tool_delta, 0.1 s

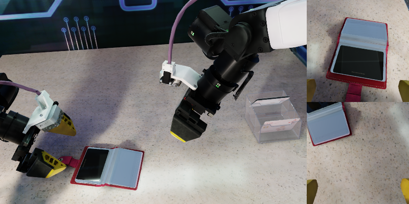R 52 384 379, -48 88 6, 36 14 92, 95. L -207 435 352, 78 63 0, 3 -3 -100, 95. Camera 495, -2 66 75, 100 4 0

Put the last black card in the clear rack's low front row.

R572448525507533464501 L470498498503522504501
